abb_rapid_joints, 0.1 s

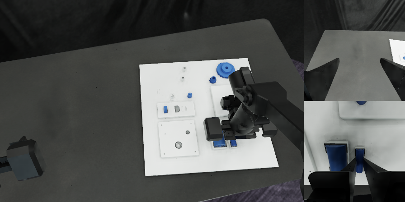R joints -6 110 74 -55 0 3, 335 -288 29, -3 1 -100, -18 -98 0, 11. L joints -1 71 75 -44 0 -1, 357 241 291, 77 -2 -64, -1 -100 2, 86. Camera 152 -6 749, 44 -10 -89, -25 -97 -1
T_ROB_R: MoveAbsJ [-6.3,110.2,74.1,-55.4,-0.3,3.5], vmax, fine, tool0;
T_ROB_R: g_MoveTo 10.9;
T_ROB_L: MoveAbsJ [-1.1,70.8,74.9,-43.8,0.3,-1.1], vmax, fine, tool0;
T_ROB_L: g_MoveTo 86.0;

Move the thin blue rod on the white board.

T_ROB_R: MoveAbsJ [-6.1,108.5,71.3,-52.2,0.2,3.7], vmax, fine, tool0;
T_ROB_R: g_MoveTo 5.6;
